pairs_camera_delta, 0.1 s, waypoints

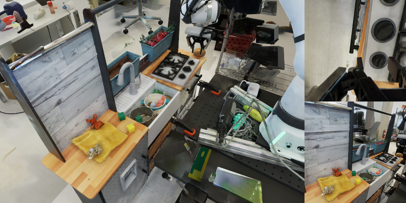R 263 -294 1252, 2 72 70, -93 -25 28, 45. Camera 926, 0 -71 -71

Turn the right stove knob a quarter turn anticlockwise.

position x=-4 y=-1 z=+42 rotation rx=+0.0 ry=+5.3 rz=+6.1 grip=-1
